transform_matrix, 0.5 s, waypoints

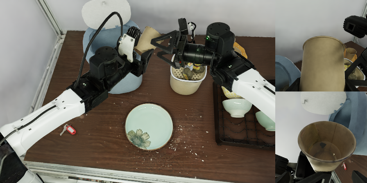R 430 -3 324, 29 94 -14, 21 -21 -95, 92. L 441 44 313, 80 -56 -19, -57 -82 0, 59. Camera -2 7 862, 46 8 -89, 4 -100 -7
right matrix: 0.931 0.214 0.294 0.430 -0.250 -0.213 0.945 -0.003 0.265 -0.953 -0.145 0.324; gripper: 0.092
left matrix: 0.159 -0.575 0.803 0.441 -0.107 -0.818 -0.565 0.044 0.981 0.004 -0.191 0.313; gripper: 0.059

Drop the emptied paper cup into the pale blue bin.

right matrix: 0.792 0.278 0.543 0.494 -0.342 -0.535 0.772 -0.125 0.505 -0.798 -0.329 0.289
left matrix: 0.230 -0.635 0.737 0.495 -0.190 -0.772 -0.606 0.164 0.954 -0.001 -0.298 0.319; gripper: 0.057
